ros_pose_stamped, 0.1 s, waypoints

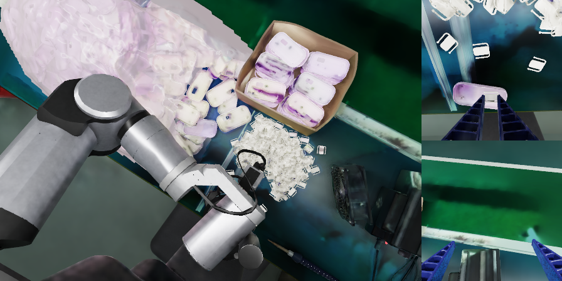R 442 -322 244, 80 20 -57, 26 -97 2, 103. L 139 23 37, -10 -1 -99, 7 -100 0, 19. Camera 318 46 754, -10 17 -98, 57 -80 -19
right_pose: {position: {x: 0.4421, y: -0.3219, z: 0.2437}, orientation: {x: -0.878, y: -0.121, z: -0.460, w: 0.053}}
right_gripper: {position: 0.1034}
left_pose: {position: {x: 0.1389, y: 0.0231, z: 0.0373}, orientation: {x: 0.998, y: 0.034, z: -0.052, w: 0.003}}
left_gripper: {position: 0.0189}

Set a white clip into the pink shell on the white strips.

left_pose: {position: {x: 0.1135, y: 0.0226, z: 0.0361}, orientation: {x: 0.998, y: -0.033, z: -0.048, w: 0.002}}
left_gripper: {position: 0.0116}
